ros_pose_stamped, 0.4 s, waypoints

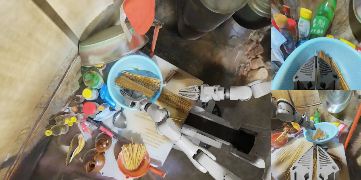R 415 -112 163, 83 32 -46, 31 -95 -9, 12. L 750 14 97, 76 -14 -64, 9 -94 32, 2. Camera 640 61 1379, 3 -6 -100, -92 -40 0
right_pose: {position: {x: 0.4154, y: -0.1122, z: 0.1634}, orientation: {x: -0.848, y: -0.111, z: -0.504, w: 0.121}}
right_gripper: {position: 0.0118}
left_pose: {position: {x: 0.7498, y: 0.0138, z: 0.0967}, orientation: {x: 0.898, y: 0.110, z: 0.407, w: 0.128}}
left_gripper: {position: 0.0024}

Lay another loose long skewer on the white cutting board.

right_pose: {position: {x: 0.4154, y: -0.1123, z: 0.1634}, orientation: {x: -0.848, y: -0.111, z: -0.504, w: 0.121}}
right_gripper: {position: 0.0121}
left_pose: {position: {x: 0.7046, y: 0.0317, z: 0.1373}, orientation: {x: 0.889, y: 0.112, z: 0.428, w: 0.119}}
left_gripper: {position: 0.0000}
